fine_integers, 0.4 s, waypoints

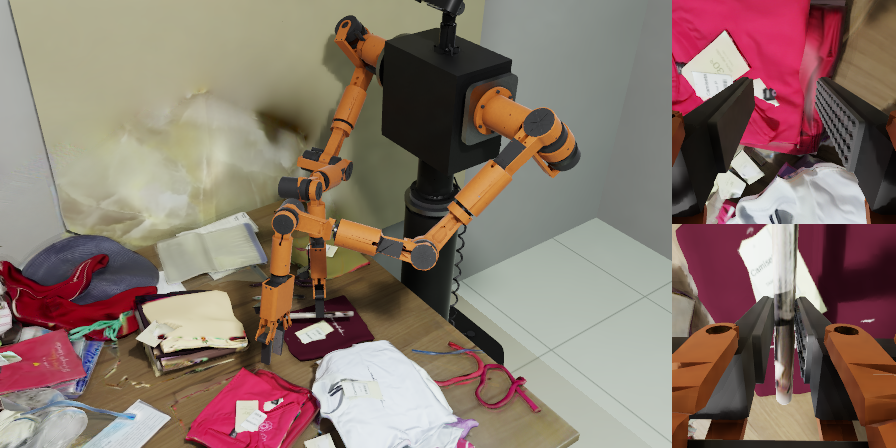R 440 86 71, 10 19 -98, -50 -84 -22, 14. L 648 206 125, 22 12 -97, -85 -46 -24, 41. Camera 1211 1300 1321, -46 -68 -56, -83 56 0
43952,8592,7053,-28229,7770,-723,1396,64807,20610,12516,-25096,14998,-1855,4128

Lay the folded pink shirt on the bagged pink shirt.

43977,8832,6682,-28203,7715,-740,0,64816,20603,12514,-25094,15000,-1859,4248
